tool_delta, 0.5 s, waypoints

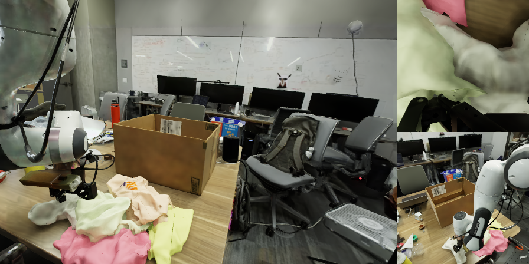R -396 443 485, -1 100 0, -100 -1 2, 78. Camera 464, 2 26 96, 100 -9 0

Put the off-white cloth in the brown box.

R499495508501500500488
